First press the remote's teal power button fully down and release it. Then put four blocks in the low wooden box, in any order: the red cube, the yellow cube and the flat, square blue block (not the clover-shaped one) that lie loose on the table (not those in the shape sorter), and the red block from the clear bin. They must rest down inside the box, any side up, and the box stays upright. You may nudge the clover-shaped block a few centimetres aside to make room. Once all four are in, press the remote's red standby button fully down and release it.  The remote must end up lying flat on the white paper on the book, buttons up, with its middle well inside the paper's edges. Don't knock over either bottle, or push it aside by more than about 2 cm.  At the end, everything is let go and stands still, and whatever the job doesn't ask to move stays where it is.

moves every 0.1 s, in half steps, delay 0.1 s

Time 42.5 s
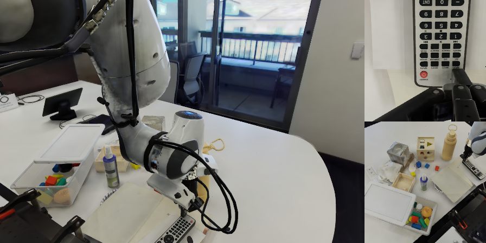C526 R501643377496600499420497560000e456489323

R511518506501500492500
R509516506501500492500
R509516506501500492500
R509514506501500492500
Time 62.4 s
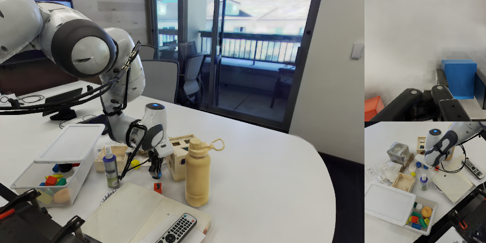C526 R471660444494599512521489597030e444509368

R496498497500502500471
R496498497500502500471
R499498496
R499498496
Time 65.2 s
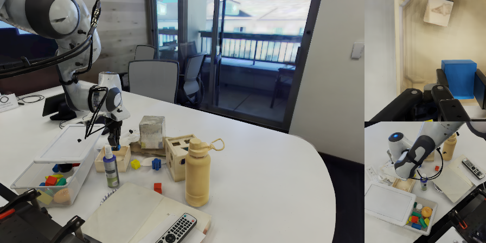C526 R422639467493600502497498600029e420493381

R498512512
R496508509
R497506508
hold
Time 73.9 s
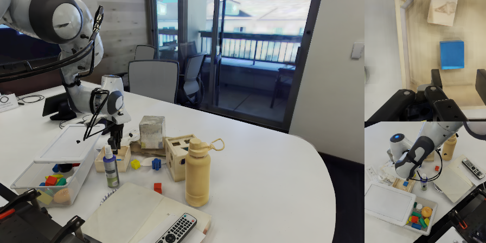C526 R425640464491600500507500600039e422495381

R600472455501564506500
R600496498505562505500
R578506520506550503500
R557510533506540503500
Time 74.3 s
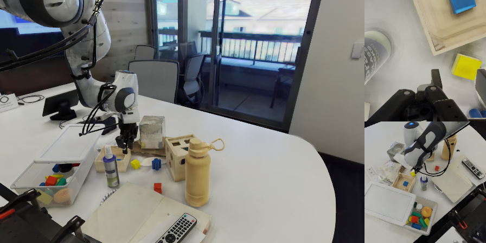C526 R440634455490599502537502593039e426488374

R530512534506526501500
R515512529504516501500
R508512526504508501500
R506510523504506501500
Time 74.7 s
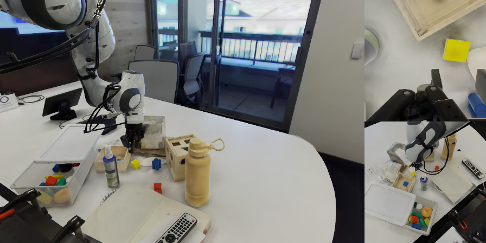C526 R445635457490599504548502588039e428489374

R506508521504504501500
R504508521
R505508519
R503506515
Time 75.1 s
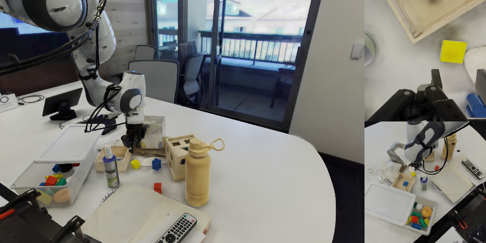C526 R446635458489599505550502587039e428490374

R501504508
hold
hold
R503498496
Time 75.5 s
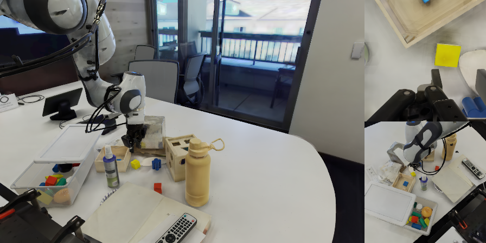C526 R446636460489599506551500586039e427491375

R503498496
hold
hold
hold
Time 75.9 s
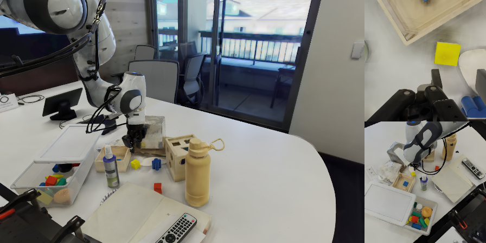C526 R446636460490599506550500587039e427491375

hold
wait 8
R500520500500502500512
R502544502500504500512
R503566505500506500510
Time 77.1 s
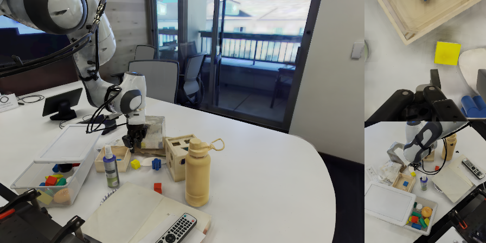C526 R446636460489599506550500587046e427492376

R504582509500506500500
R505586515
R505582519
R504572523
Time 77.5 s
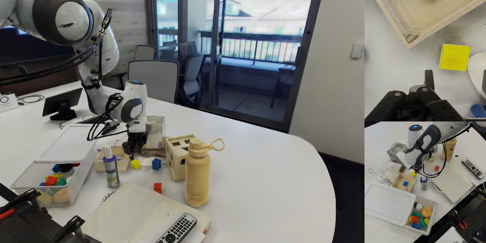C526 R446645459488599506551501586051e429497377

R506562525
R499550516
R495542505
R495530503
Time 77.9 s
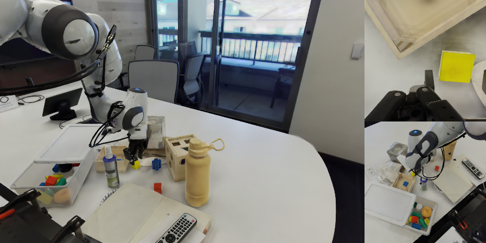C526 R445652460488599506552501585051e429504379

R497522504
R501514504
R503512505
R503512505
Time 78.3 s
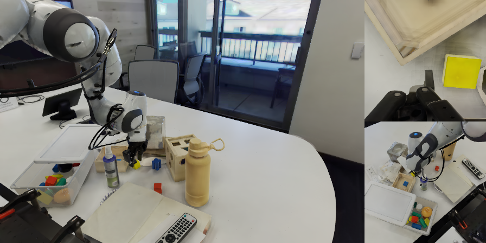C526 R445654459488599506552501585051e429505380

R503512505
R501510506
R501508506
R501506504
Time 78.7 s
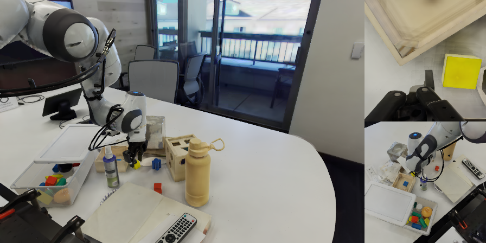C526 R445655460489599506551501586051e429506381

R504504503
hold
hold
hold
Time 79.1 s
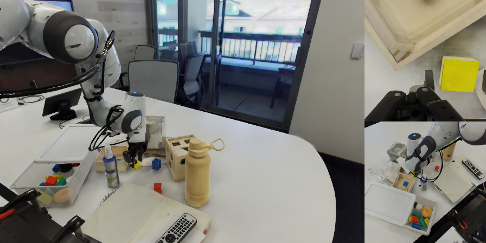C526 R445656460489599506552500585051e428506381

hold
hold
hold
hold
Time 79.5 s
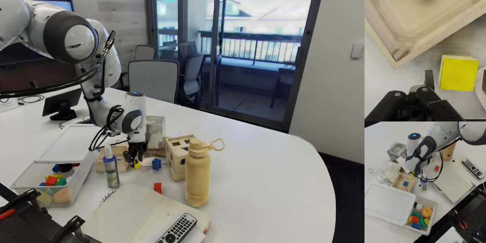C526 R445656460490599506552500585051e428507381

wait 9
R496498497
R496498499
R496498499500500502460
R496498499500500502460
R496498497500500502460
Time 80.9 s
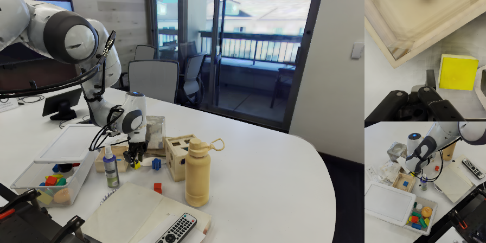C526 R445656460490599506552500585044e428507381

R498500498500500500461
R499500496500500500468
R498500498500500500468
R498500498500500500468
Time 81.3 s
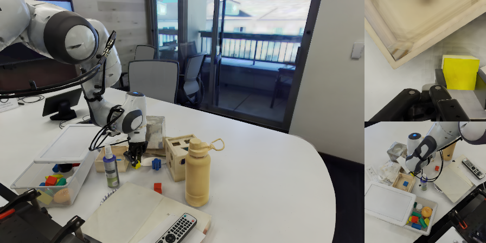C526 R445656460489599506553500585033e428507381

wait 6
R496470489
R495442481
R489416482500486500490
R484398487502474498490
R483408491500450498490
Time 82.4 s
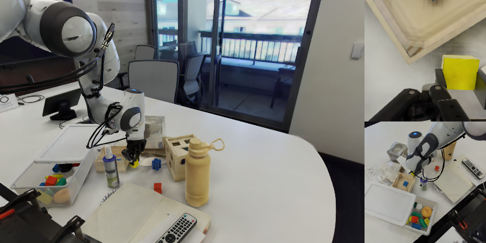C526 R444652459489599506552501586033e428503380

R481426492498430500490
R481442492498418500490
R480450496498412502490
R476454498498410500490
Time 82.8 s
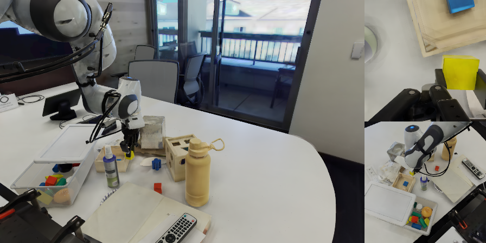C526 R440640458488599503521500598033e429494376

R474456499498410500490
R471460501500410500490
R472464499498410500490
R474470497498408500490
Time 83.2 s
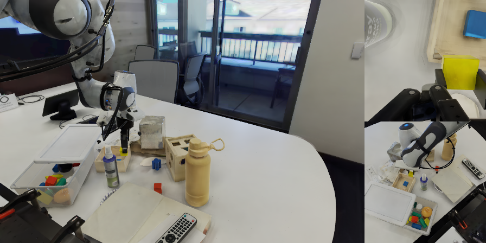C526 R434635458488599498476499597033e429492374

R476476498498408500490
R476484498498410500490
R476490500498410500490e489498506
R476498500500410500490
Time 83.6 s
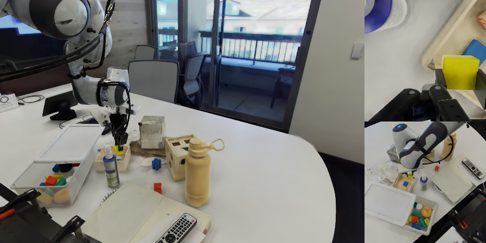C526 R429633458490599493440499580033e429491373

R475506502498410500490
R473512501498408498490
R471516503498408498490
R470518507498410498490
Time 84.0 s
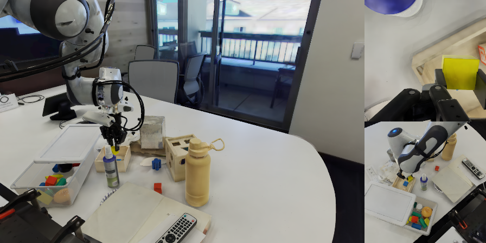C526 R423634457495599490409499541033e428491374

R470518509498410500490
R484512511498436500490
R496508511498462500490
R508504512498482498490
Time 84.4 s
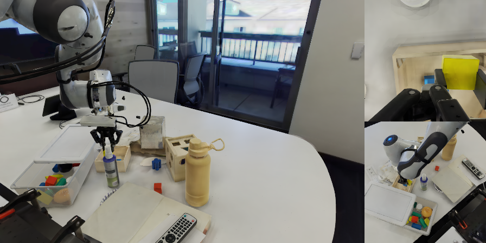C526 R417636456498599489400499503032e428492376

R512502512498490498490
R512500512498492498490
R512500512498494498490
R512500512
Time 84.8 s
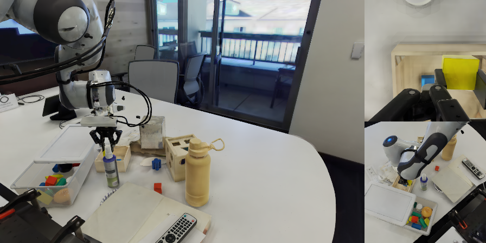C526 R417636456499599489400499498032e428493376

R508502512
R504504509
R501506506
R502506502
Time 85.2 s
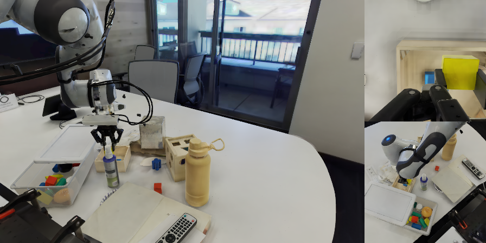C526 R418635458500599488400500497032e427493376

R502504500
hold
hold
hold
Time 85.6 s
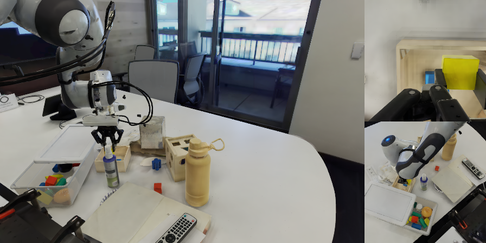C526 R418636458500599488400500497032e427494377

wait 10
R506492511491498503490
R510488522483496503490
R508502524485498503490
R497524526491500504490
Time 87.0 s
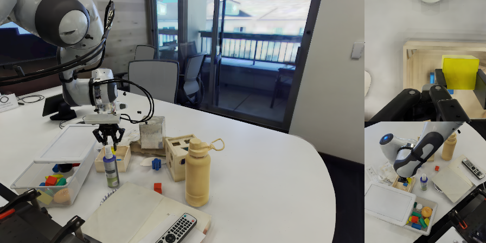C526 R420635459501599484400501496032e427494377

R489548514495500507490
R489566502495500507490
R494570499497502506490
R498566500
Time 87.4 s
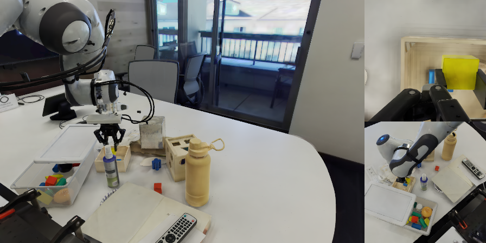C526 R419639460500598481400500495032e426499380

R499562506
R500560512
R503558517
R505558519
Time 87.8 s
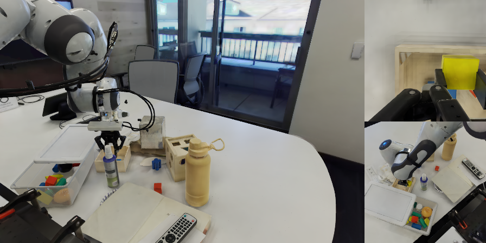C526 R419645458499598479400498496032e426504382

R498552510
R493546503
R494536501
R497524504
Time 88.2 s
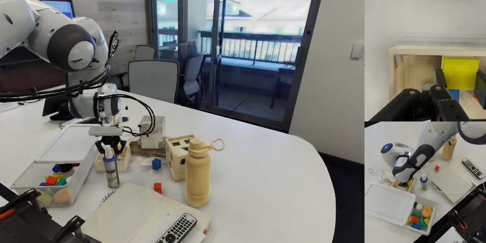C526 R418652458499598479400498496032e426508383

R499516506
R501512508
R501512508
R501512508
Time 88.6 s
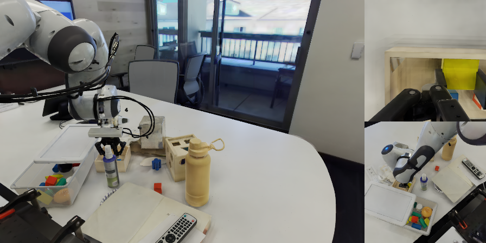C526 R418653458499598480400498496032e426509383

R501512506
R501512504
R502508502
R500504502
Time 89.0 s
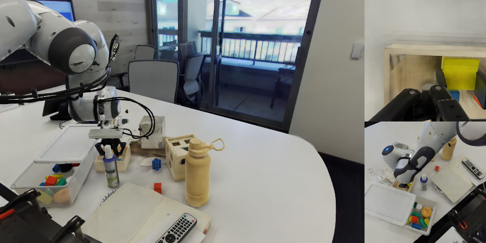C526 R418654459499598481400498495032e426510383

hold
hold
hold
hold
